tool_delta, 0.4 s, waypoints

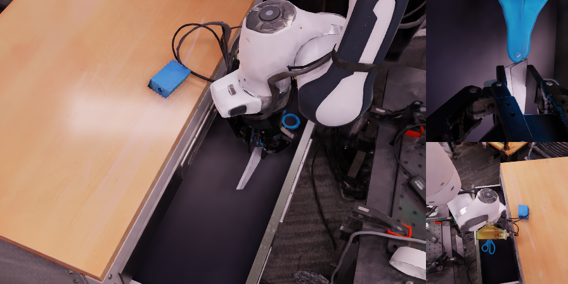R 88 845 556, 1 100 -1, 88 -1 -47, 21. Camera 713, 0 83 56, 100 0 0

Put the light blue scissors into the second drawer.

R496489555500501500479
